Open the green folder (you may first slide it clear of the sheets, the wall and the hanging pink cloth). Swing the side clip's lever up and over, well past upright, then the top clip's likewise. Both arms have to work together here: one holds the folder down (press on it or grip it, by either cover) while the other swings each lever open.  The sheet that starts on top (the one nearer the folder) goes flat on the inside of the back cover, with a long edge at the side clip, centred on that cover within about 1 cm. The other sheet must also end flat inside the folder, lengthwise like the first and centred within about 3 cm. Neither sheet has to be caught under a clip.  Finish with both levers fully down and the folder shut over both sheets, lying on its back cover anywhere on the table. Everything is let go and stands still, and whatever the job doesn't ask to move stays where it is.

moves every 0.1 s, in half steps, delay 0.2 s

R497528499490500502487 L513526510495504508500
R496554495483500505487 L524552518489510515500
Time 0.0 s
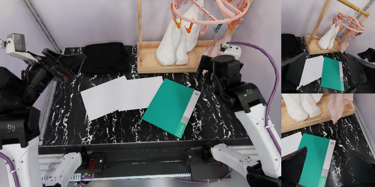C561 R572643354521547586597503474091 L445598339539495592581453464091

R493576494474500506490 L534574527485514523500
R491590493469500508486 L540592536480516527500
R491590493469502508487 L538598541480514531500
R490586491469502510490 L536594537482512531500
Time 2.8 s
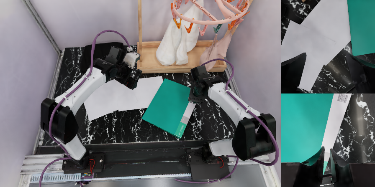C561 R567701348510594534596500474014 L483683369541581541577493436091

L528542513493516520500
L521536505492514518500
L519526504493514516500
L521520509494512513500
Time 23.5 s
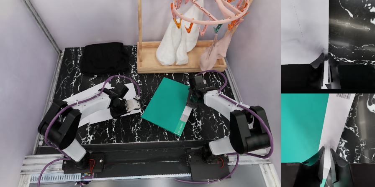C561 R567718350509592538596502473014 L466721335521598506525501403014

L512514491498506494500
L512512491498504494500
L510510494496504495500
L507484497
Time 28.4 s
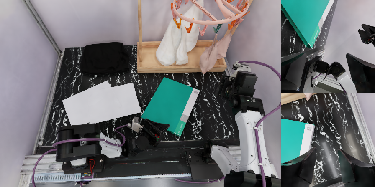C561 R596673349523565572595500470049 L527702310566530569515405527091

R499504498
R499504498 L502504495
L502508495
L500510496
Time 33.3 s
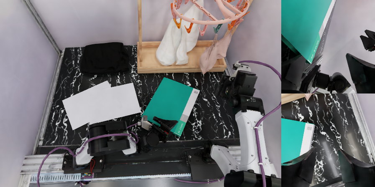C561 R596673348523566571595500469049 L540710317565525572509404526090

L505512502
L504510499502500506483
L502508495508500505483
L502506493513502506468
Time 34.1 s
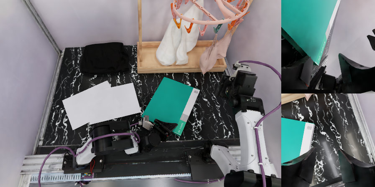C561 R596673348523566571595500469049 L541715317565528571516404523054

L502466493527500492480
L503460492528500489468
L504458494527500487480
L505458496521500488489
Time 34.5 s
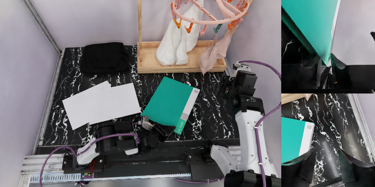C561 R596673348523566571595500469049 L540717317565524572519403515016

L502466495516500492500
L502474493510500494500
L500480494509500495500
L499484492507500495499
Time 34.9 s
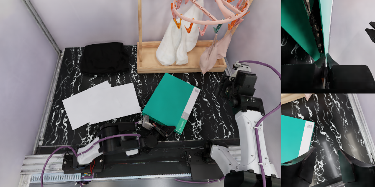C561 R596673348523566571595500469049 L541714317566516573516402507002

L500488494
L500490494
L501492497
L502494499
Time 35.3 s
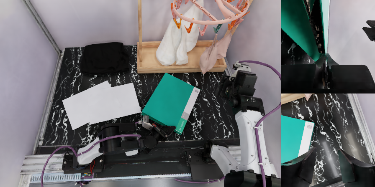C561 R596673348523566571595500469049 L541713317566513574515401505002

hold
hold
hold
hold
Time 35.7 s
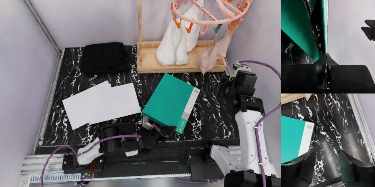C561 R596673348523566571595500469049 L541712317567512574514401504001

L502498499499500503500
L503498501501498504500
L505496502504498509500
L510492503506498515500
L514488503512496525500
L519482505516496535500
L524480506520496546500
L526478505525496553500
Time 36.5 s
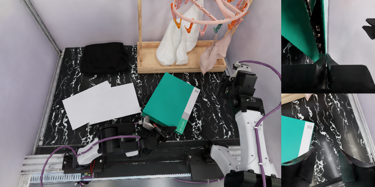C561 R596673348523566571595500469049 L542711316566513574519402501001

L529476504528496560500
L529476504531496568500
R483482496497500499500 L531476503531496574500
R466466490493502498500 L529478502533496579500
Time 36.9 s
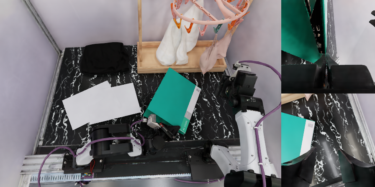C561 R596673348523566571595500469049 L546708316561518577539408491001

R449452485490504497500 L528480500533496584500
R447452480486510497500 L525482499533498586500
R454466471480516497500 L521484498533498586500
R461472466477518496500 L517488500533500586500
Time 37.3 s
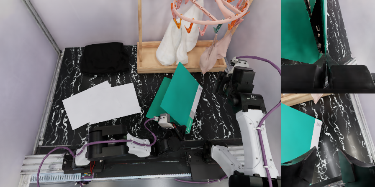C561 R590666349521565573596500473049 L553704315554525580565427478001

R464472463476520494500 L511498502532498582500
R466470462477520492500 L507508502530498578500
R467470459477520492500 L499512503526498572500
R470470460477522490500 L495508504525498563500
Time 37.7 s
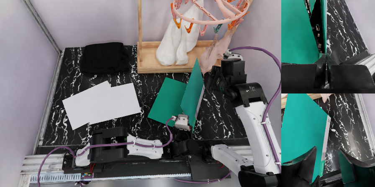C561 R580657348522568570596498472049 L560700314547530583584457468001

R477492462479520491500 L490506506520496550500
R481512467484518491500 L486508508516496541500
R486532469487516490500 L482510509512494530500
R486532475490514491500 L481508512509494522500
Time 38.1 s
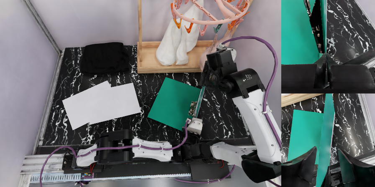C561 R571651346524572565595496469049 L563700312542533585591481463001

R493528483492512490500 L481508512507494517500
R506526487492510490500 L483508511505494513500
R515522488493510488500 L485508510504494511500
R516520487493508488500 L485508510504494511500
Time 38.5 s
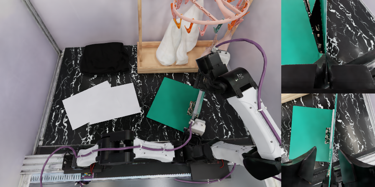C561 R567653344525574563594496467049 L562700312540533586592488462001

R516520487491506488500 L487506510504494509500
R516520487491506488500 L490504508503496507500
R515520488491504488500 L495502504
R512518491493502492500 L497500503
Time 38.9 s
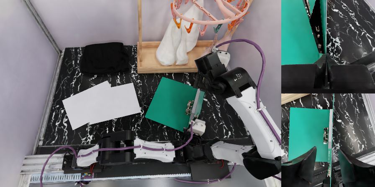C561 R567653344527573563594496465049 L561701313537533587593492464001

R507510495496502495500
R504502499
hold
hold
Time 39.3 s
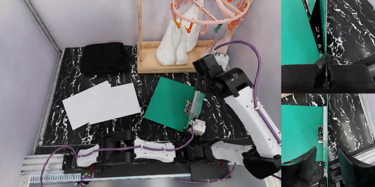C561 R569655342531574559593490464049 L560701313535533587593494464001

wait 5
R505512519500500504500
R512524536500502506500
R514532546499502509500
R510534548500498511500
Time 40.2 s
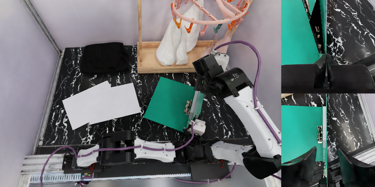C561 R570656343532574559592490462049 L560701313535533587593494464001

R496522538500494511500
R491518531502492510490
R491516527503492507490
R494520524502492506492
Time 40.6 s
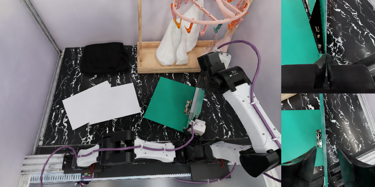C561 R573660348533576557591492458048 L560701313535533587593494464001

R495516519501492504500
R495514519501492504492
R495512519501492504492
R497516520501494504494
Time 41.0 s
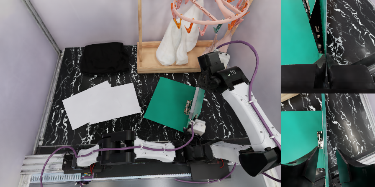C561 R573662350532576557591493459038 L560701313535533587593494464001

R497518520501494504500
R496514519501494504500
R495510515501494504468
R494506511501494504468
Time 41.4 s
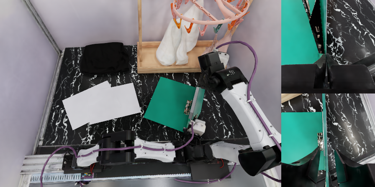C561 R574664352532576557591493460032 L560701313535533587593494464001

R493504509500494504479
R494504507500496504500
R494504507500496504500
R494504507
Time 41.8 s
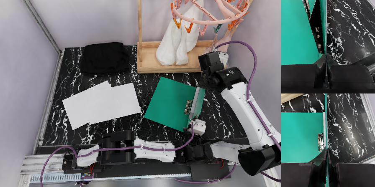C561 R574665353531575558592493461002 L561701313536533587593494464001

R495504504
R495504504
R494504502
R496504501
